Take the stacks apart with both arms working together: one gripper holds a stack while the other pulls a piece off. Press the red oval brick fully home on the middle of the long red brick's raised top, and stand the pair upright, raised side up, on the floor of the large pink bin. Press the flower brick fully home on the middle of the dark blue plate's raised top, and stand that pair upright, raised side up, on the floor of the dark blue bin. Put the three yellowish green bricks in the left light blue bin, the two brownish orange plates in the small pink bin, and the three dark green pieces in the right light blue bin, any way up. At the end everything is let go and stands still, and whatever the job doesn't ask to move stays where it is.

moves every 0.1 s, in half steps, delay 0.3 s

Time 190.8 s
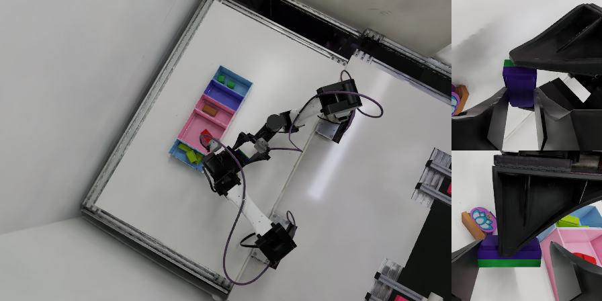C583 R516801276432510428429467563079 L516803277524576560567442547031

R511514506495496498500 L496498502
R511514504497496497500
R510512502
R511512500498498495500
R509516500497498493500
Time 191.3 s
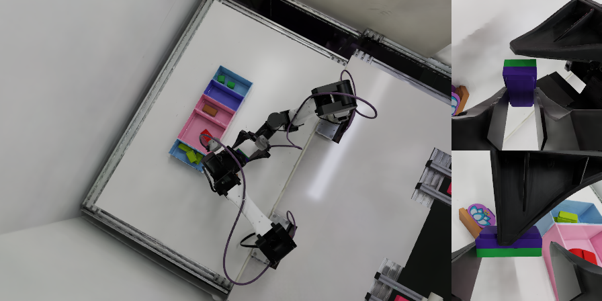C583 R516803278431506428430467563079 L516802277524576561567442546031

R510516502499500492500
R509516500499500494500
R507512501
R503506501
hold
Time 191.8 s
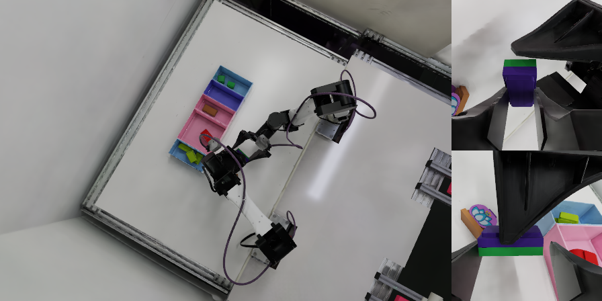C583 R517803278432506427429468563079 L516802277524576561567442546031

hold
hold
R498500501500500500473
R498500501500500500473
R500500500500500500481
R498500501500500500491
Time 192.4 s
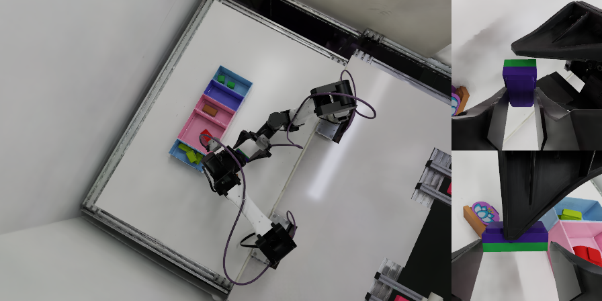C583 R517804278432507427429469563076 L516802277524576561567442546031

R498500501500500500491
R498500501500500500491
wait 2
L499492492
L496482486
L495474478
L494466472
L492462466
R501508502 L491460460
R503512503 L499464454495498502490
